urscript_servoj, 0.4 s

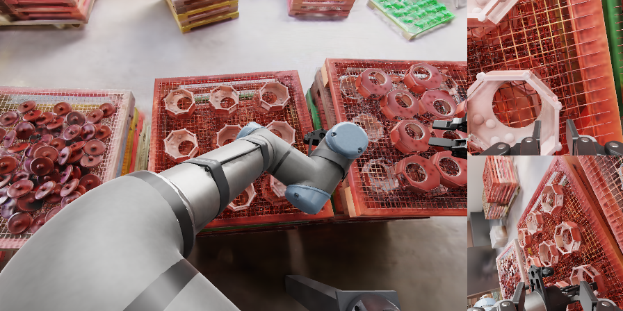R joints -116 -87 -125 -51 148 8, 425 -408 322, 43 74 -52, -26 -45 -85, 58. L joints -129 -121 -103 -43 89 -32, 393 -187 67, 3 -4 -100, -13 -99 4, 28. Camera 184 54 762, 39 -1 -92, -1 -100 1
servoj([-2.0189, -1.5245, -2.1845, -0.8860, 2.5828, 0.1342]) # right
rq_move(87) # right
servoj([-2.2510, -2.1167, -1.7932, -0.7544, 1.5605, -0.5520]) # left
rq_move(173) # left

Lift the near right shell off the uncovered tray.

servoj([-2.0189, -1.5245, -2.1845, -0.8855, 2.5824, 0.1351]) # right
servoj([-2.2571, -2.1770, -1.7957, -0.6846, 1.5608, -0.5602]) # left
